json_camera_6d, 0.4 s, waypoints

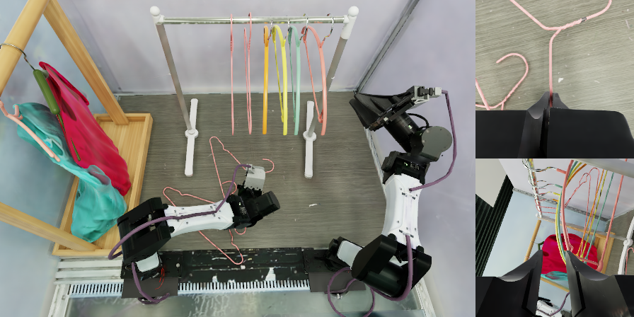R 302 -149 653, -59 -79 16, 5 16 99, 31. L 37 130 920, 8 -37 92, 99 17 -2, 3. Camera 947, 1 -46 -89
{"right": {"position": [0.302, -0.149, 0.653], "rotation": [0.806, -0.589, 0.055, 0.050, 0.160, 0.986], "gripper": 0.031}, "left": {"position": [0.037, 0.130, 0.920], "rotation": [0.149, -0.912, -0.382, 0.985, 0.169, -0.019], "gripper": 0.003}}

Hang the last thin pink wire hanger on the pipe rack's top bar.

{"right": {"position": [0.302, -0.148, 0.654], "rotation": [0.807, -0.589, 0.049, 0.051, 0.152, 0.987], "gripper": 0.032}, "left": {"position": [0.045, 0.115, 0.899], "rotation": [0.086, -0.898, -0.432, 0.990, 0.127, -0.068], "gripper": 0.000}}
